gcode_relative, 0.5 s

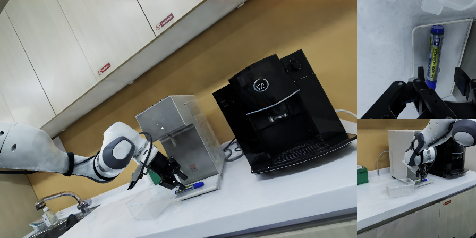R 643 36 64, 33 -28 -90, 94 -1 35, 48. Camera 35 -305 273, 93 36 3, 34 -83 -45

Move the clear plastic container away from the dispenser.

G91 G1 X-32.9 Y111.5 Z36.8 A9.7 B5.6 C-6.2 S48.2
